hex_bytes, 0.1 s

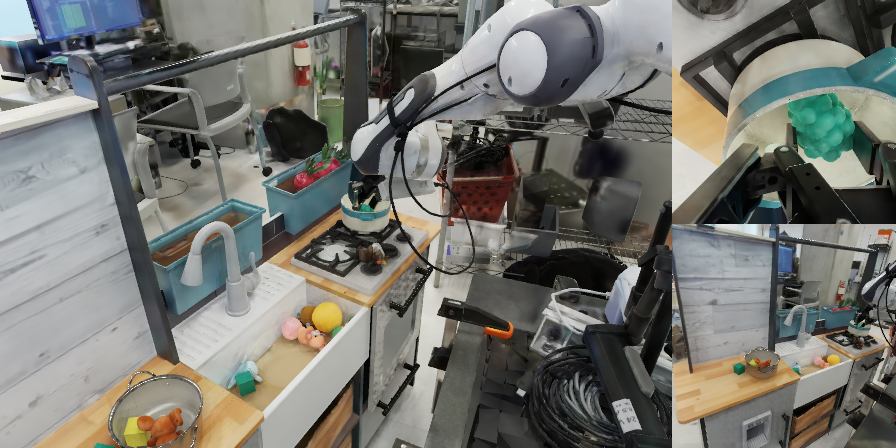R 70 554 1045, -27 90 34, -87 -8 -48, 44. Camera 635, 0 50 87, 100 0 0

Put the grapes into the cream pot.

800800800800800800592
